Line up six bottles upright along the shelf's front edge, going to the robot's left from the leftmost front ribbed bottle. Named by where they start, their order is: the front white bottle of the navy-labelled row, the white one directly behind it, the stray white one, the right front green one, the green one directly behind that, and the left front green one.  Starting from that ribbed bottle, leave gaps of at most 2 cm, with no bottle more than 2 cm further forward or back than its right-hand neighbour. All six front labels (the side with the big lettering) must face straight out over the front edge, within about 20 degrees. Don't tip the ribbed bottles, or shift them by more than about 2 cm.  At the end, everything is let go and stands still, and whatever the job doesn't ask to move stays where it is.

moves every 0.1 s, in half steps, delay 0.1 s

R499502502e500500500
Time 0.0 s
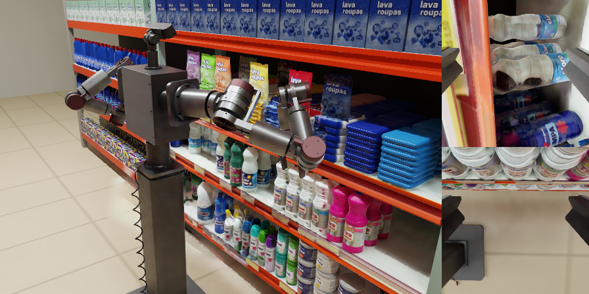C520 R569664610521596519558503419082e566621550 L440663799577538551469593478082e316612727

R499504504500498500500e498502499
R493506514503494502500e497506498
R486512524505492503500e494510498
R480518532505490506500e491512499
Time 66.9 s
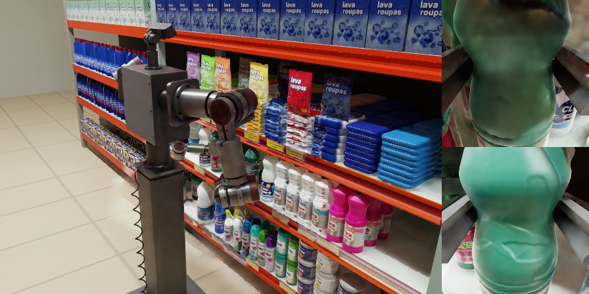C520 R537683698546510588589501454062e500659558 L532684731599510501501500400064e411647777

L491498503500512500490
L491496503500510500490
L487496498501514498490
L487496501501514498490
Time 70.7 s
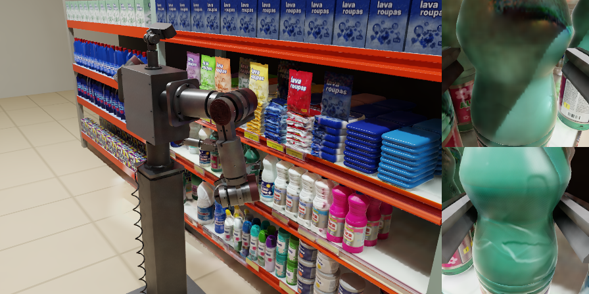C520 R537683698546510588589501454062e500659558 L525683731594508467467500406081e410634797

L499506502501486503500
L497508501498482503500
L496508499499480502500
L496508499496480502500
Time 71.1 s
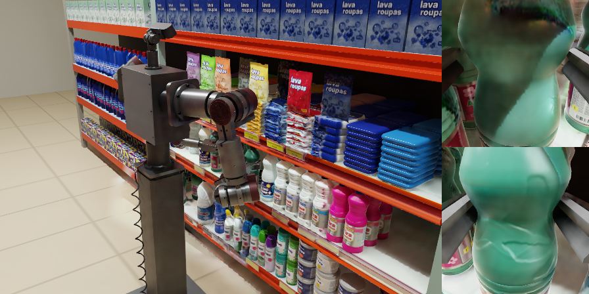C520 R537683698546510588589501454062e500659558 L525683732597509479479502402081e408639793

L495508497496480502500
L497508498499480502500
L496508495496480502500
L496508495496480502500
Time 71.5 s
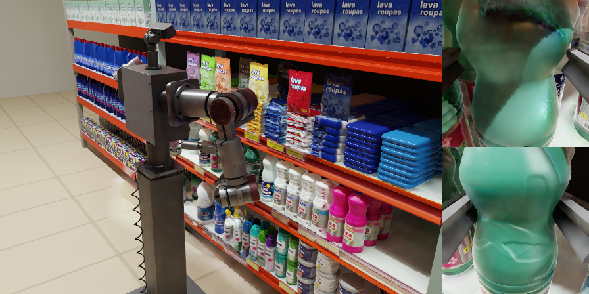C520 R537683698546510588589501454062e500659558 L525683733599508493493501400081e406645785

L497508498497480501500
L497506498499480502500
L498506496499480502500
L498504496497480501500
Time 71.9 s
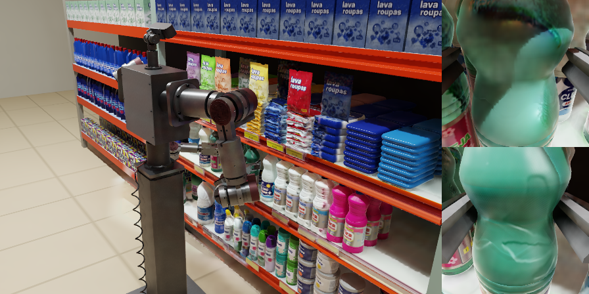C520 R537683698546510588589501454062e500659558 L525683733599508509509501400081e406649775

L497504493497480501500
L497504493499480502500
L496504495499480502500
L498504496497480501500
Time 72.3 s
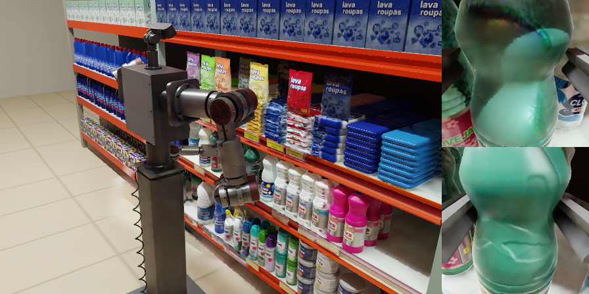C520 R537683698546510588589501454062e500659558 L525683734597508524524501403081e407652763

L499504494497482501500
L497502493499482502500
L498502496499480502500
L499502494498482499500
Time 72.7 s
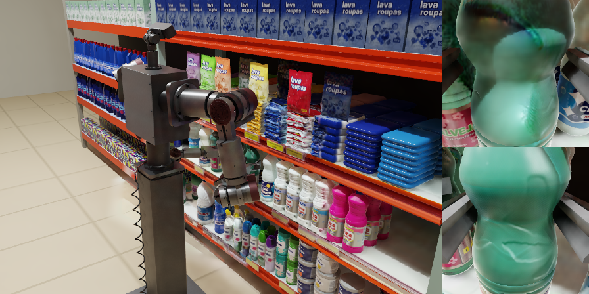C520 R537683698546510588589501454062e500659558 L525683735591509540540500408081e410653750

L500502493500486500500
L499502494500488500500
L499502494499488502500
L499500494499488502500
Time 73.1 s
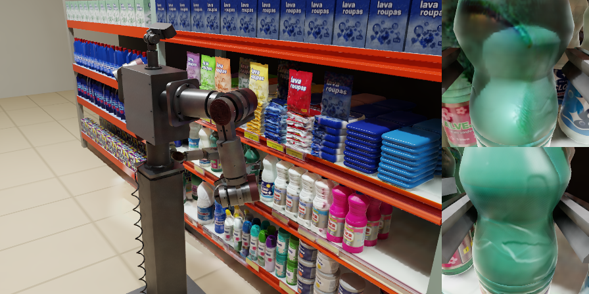C520 R537683698546510588589501454062e500659558 L525684735588509547548500412081e412651740

L499500494498488499500
L499502494500494500500
L500500493e511494495
Le509496504
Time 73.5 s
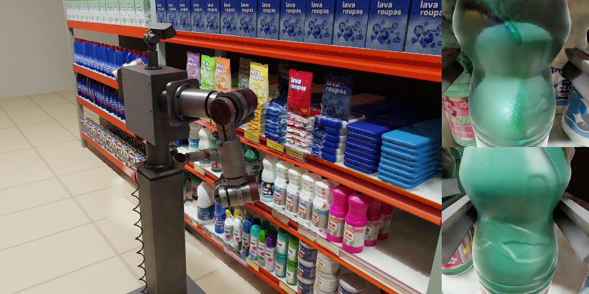C520 R537683698546510588589501454062e500659558 L524684735585509552553500415081e413649734

hold
hold
hold
hold
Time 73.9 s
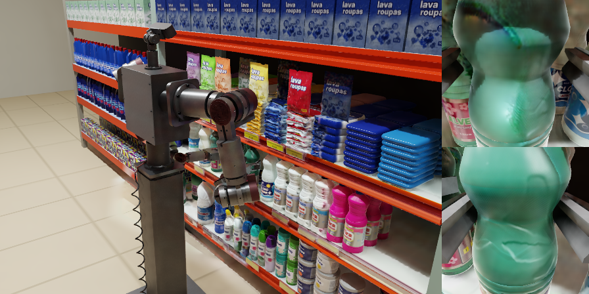C520 R537683698546510588589501454062e500659558 L524683735585509552553500415081e414649735

L500502500500500500460
L500500500500500500460
L500500500500500500460
L500500500500500500460
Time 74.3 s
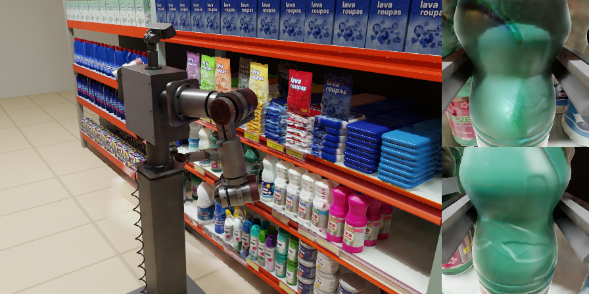C520 R537683698546510588589501454062e500659558 L524684735585509552553500415064e414649735

L500500500500500500460
L500500500500500500460
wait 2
L500496500
L500492500
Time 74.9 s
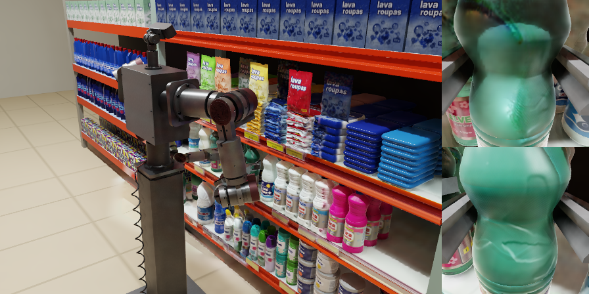C520 R537683698546510588589501454062e500659558 L524684735585509552553500415063e414649735

L501494498
hold
hold
hold
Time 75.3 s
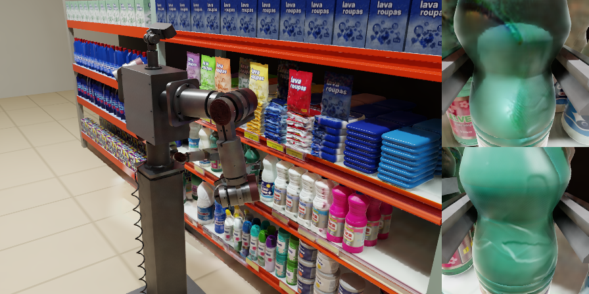C520 R537683698546510588589501454062e500659558 L524684735585510552552500415063e413650737

hold
L490498508
L480498515500502500490
L477498518500504500490
L476500520
L476500520500504500490
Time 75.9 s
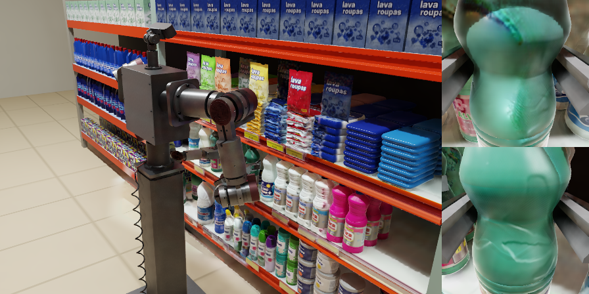C520 R537683698546510588589501454062e500659558 L520684738586510551551500414063e411652742

L476500520e490508546
L485500514
L488498514501502498490
L485498514501504498490
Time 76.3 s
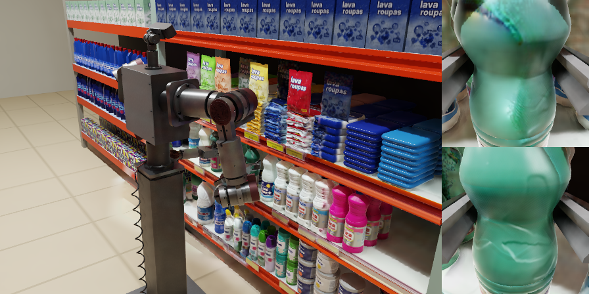C520 R537683698546510588589501454062e500659558 L516683740587510549549500413063e409653749

L486500517
L486500517500504500490
L487500515
L488500514
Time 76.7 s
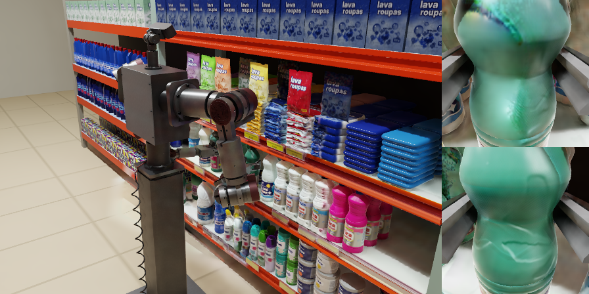C520 R537683698546510588589501454062e500659558 L513683743588510546547500412063e407654755

L488500514
L492498512500502500490
L495500511
L496500512
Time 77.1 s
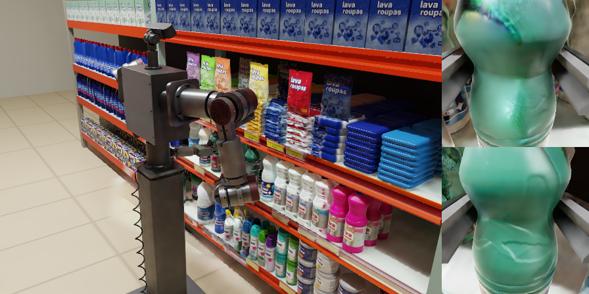C520 R537683698546510588589501454062e500659558 L512684746588510546546500411063e405654758

L498498510500502500490
L496498509
L496498509
L497498508
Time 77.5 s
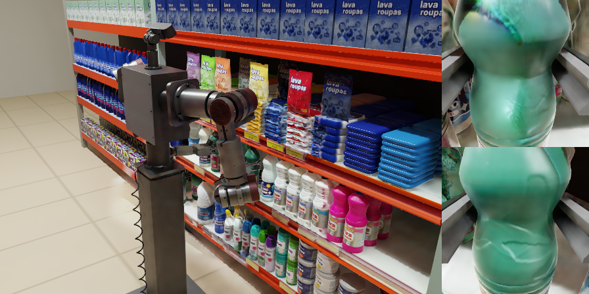C520 R537683698546510588589501454062e500659558 L511684748589510545545500411063e404654761

L498500506
L498500506501502498490
L498498506
L498498506
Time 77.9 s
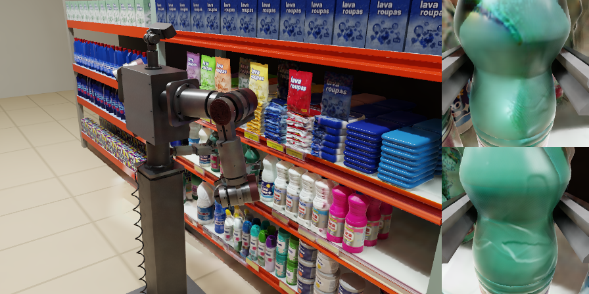C520 R537683698546510588589501454062e500659558 L511683749589510544544500410063e403654762

L498500503
L498498503
L499498504
L499498504
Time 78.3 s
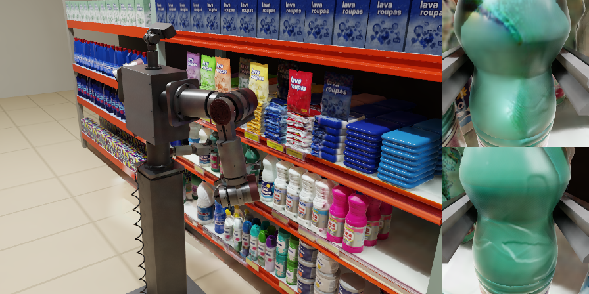C520 R537683698546510588589501454062e500659558 L510684750589510544544500410063e403654764

L498498503500502500490
L497498505
L498500506
L499500504
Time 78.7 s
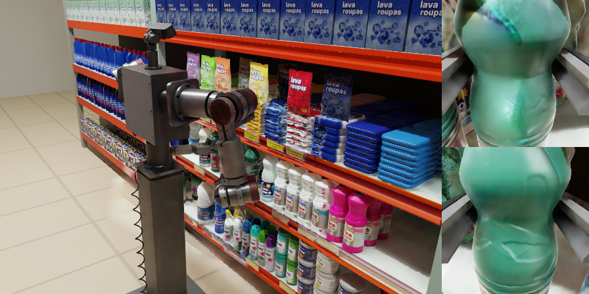C520 R537683698546510588589501454062e500659558 L510684751590510543544500410063e402654765

hold
hold
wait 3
L499504502500500500514
L499510502500500500511
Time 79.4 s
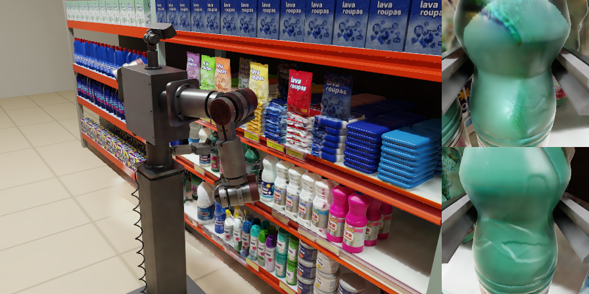C520 R537683698546510588589501454062e500659558 L510684751590510543544500410063e402654765

L496508495500500500510
L490506490
L488504489
L487506491
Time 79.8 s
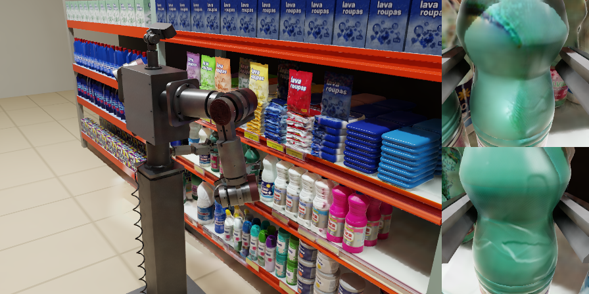C520 R537683698546510588589501454062e500659558 L509683750590508544544499410072e402654764

L484504491501498503500
L484504491
L482504487
L477504487500498500500
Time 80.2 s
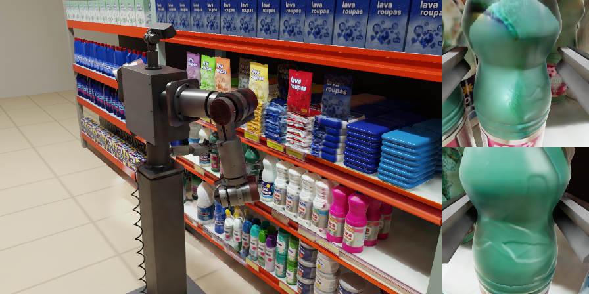C520 R537683698546510588589501454062e500659558 L506683748589509545545500411072e400655763

L475506487
L476506486
L481504489
L476490488499498502500
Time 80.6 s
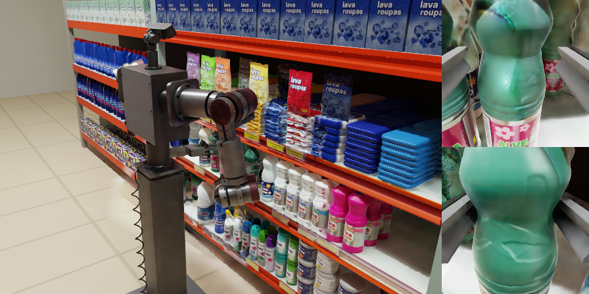C520 R537683698546510588589501454062e500659558 L501683746589508546546500411072e398656761

L472474488
L470470487
L470470487
L481484492
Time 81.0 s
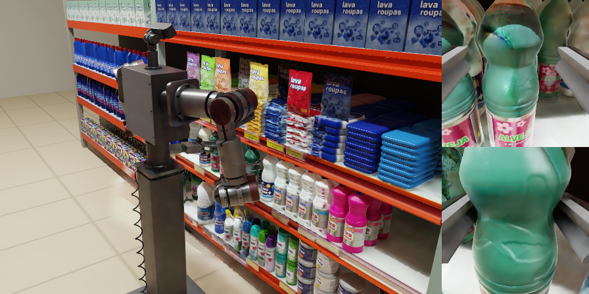C520 R537683698546510588589501454062e500659558 L496676743588508546546500411072e396656760

L494498498
L497504501
L498504499
L500504500
L500504500
hold
L476510545498482499500e481504489
L411530638496448499500e439510475
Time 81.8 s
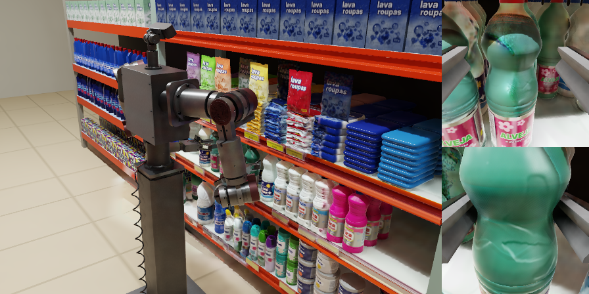C520 R537683698546510588589501454062e500659558 L493677746586508550550499413072e392657759

L340548696499426502500e405510468
L343544656502438504500e416506473
L417524567504472505500e457502485
L480508511501494503500
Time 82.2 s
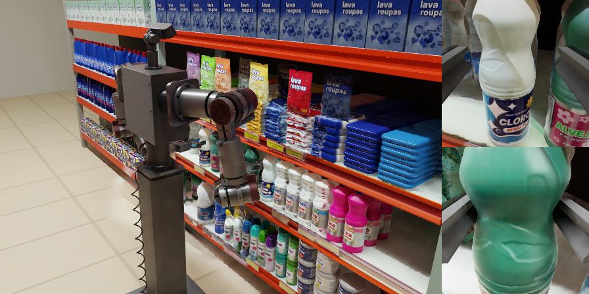C520 R537683698546510588589501454062e500659558 L468683776560509579580500439072e381658755

hold
hold
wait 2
R495500511
R490500522
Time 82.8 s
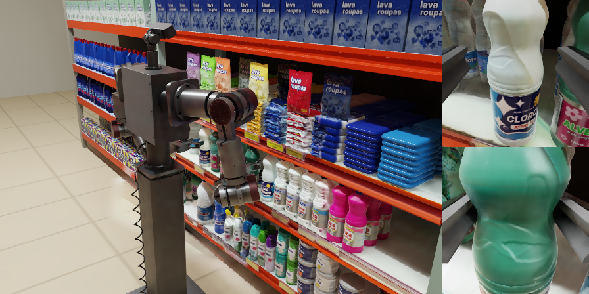C520 R537683699546510588589500454062e500659559 L468683776560509579580500440072e380658755

R488498528
R488496528
R491496520
R491496520
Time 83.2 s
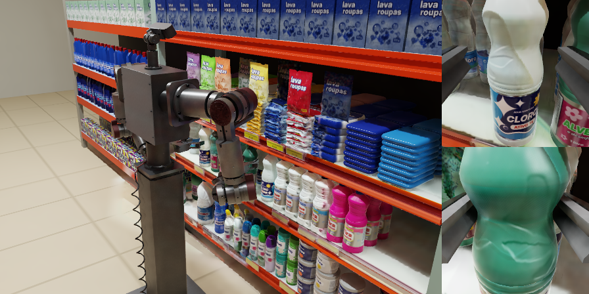C520 R535682704546510588589501454062e498660563 L468683776560509579580500440072e380658755

R488498524
R486498527
R488498528
R487498530
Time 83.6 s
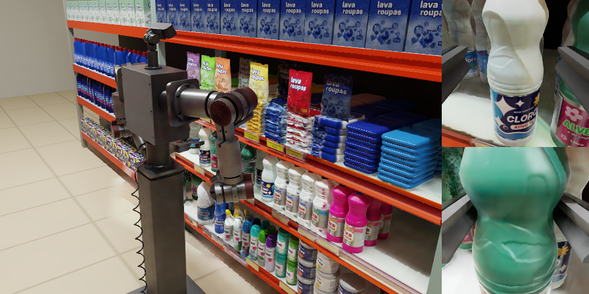C520 R533683708546510588589501453062e496660568 L468683776560509579580500440072e380658755

R487496530
R487496530
R487498525
R487496525
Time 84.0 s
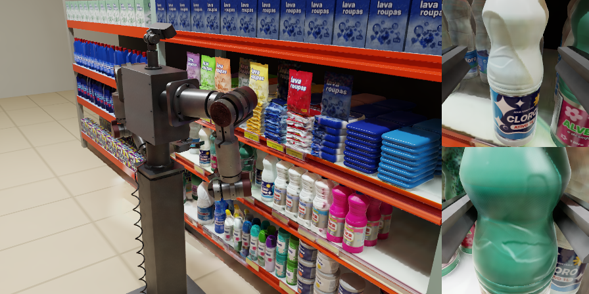C520 R530683714546510588588501453062e494661573 L468683776560509579580500440072e380658755

R487498525
R486496527
R488496528
R487496530
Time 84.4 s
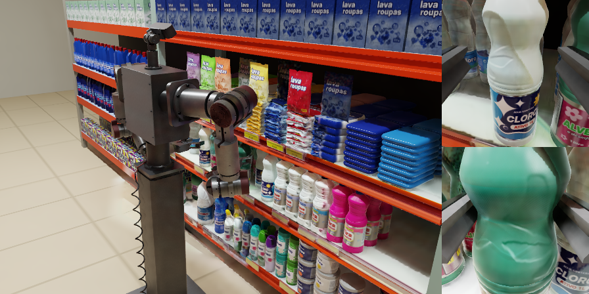C520 R528683720547510588588501453062e493660579 L468683776560509579580500440072e380658755

R487496530
R487496530
R487496525
R488496524
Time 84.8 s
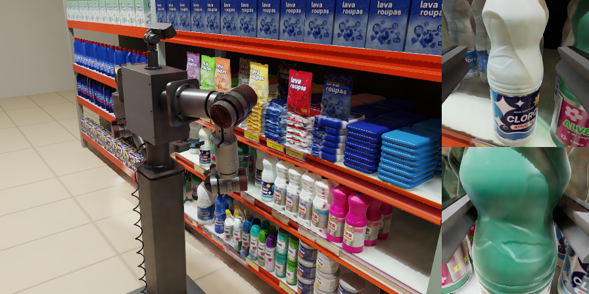C520 R526683725547510588588500453062e491660585 L468683776560509579580500440072e380658755

R490496522
R489498519
R490498518
R493498517
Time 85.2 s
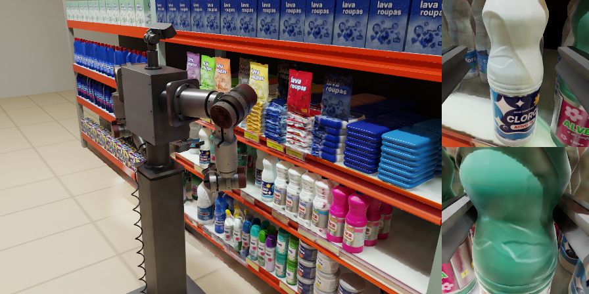C520 R524683728547510588588500453062e491659588 L468683776560509579580500440072e380658755

R494496515e508498520
R493496514e509498518
R494496513
R495498511
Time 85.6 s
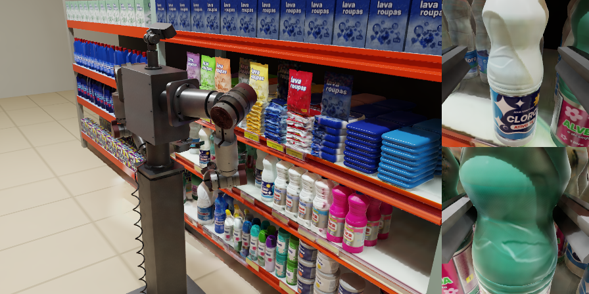C520 R523683730547510588588501453062e492659591 L468683776560509579580500440072e380658755

R495498511
R494498508
R494498508
R497498508
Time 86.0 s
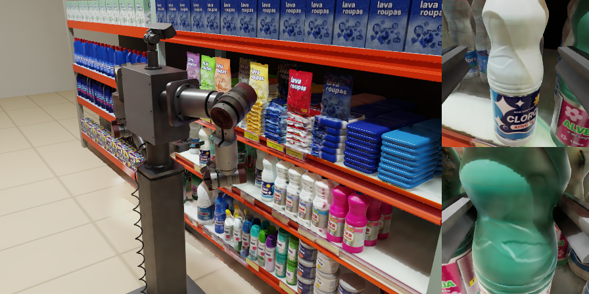C520 R522683732547510588588500453062e492658593 L468683776560509579580500440072e380658755

R497498508
R495498507
R497498505
R497498505
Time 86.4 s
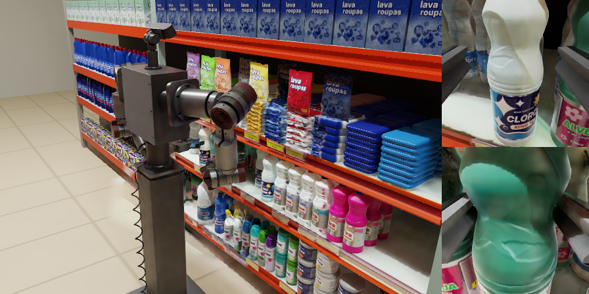C520 R522682733547510588588500453062e492658595 L468683776560509579580500440072e380658755

R497498505
R497498505e509500511
R497498505e511500512
R498498506
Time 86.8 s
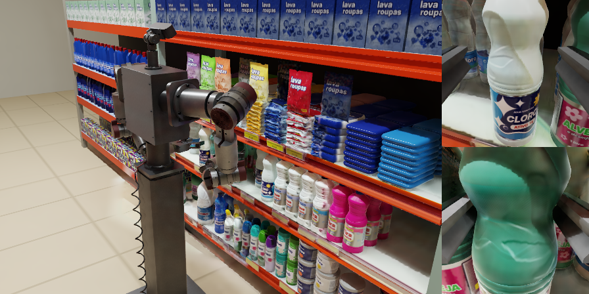C520 R521682734547510588588501453062e492658595 L468683776560509579580500440072e380658755

R498498506
R498498506
R498498506
R497500505
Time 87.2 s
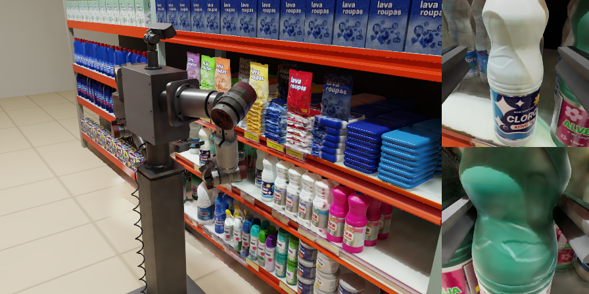C520 R521682735547510588588500453062e493657597 L468683776560509579580500440072e380658755

R498498503
hold
hold
hold
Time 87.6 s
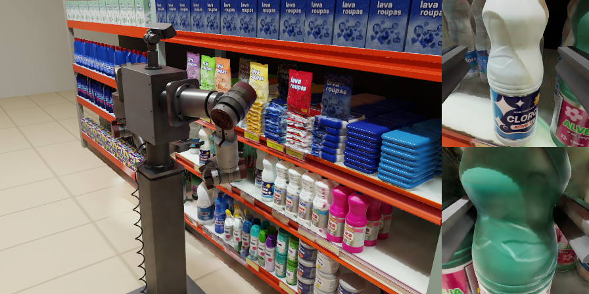C520 R521682735547510588588501453062e492657597 L468683776560509579580500440072e380658755

hold
R499506502500502500514
R499512502500502500514
R497506493501500498513
R497504486
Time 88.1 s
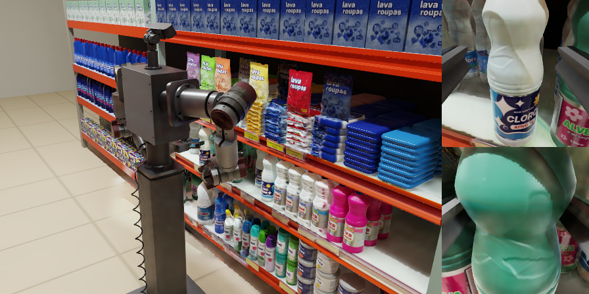C520 R520682736547508588588501453074e492657598 L468683776560509579580500440072e380658755

R497506483
R494506484
R491506484
R491506484
